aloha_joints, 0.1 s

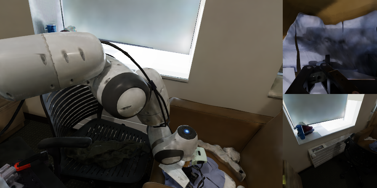R joints -20 83 2 -75 21 172 -34, 646 -243 -267, 26 -2 -97, 14 99 1, 67. Camera 14 -416 502, 71 52 -48, 63 -77 8
[-0.356, 1.447, 0.030, -1.310, 0.371, 3.008, -0.596, 0.76]

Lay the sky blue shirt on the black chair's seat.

[-0.351, 1.465, 0.015, -1.295, 0.369, 3.013, -0.591, 0.30]
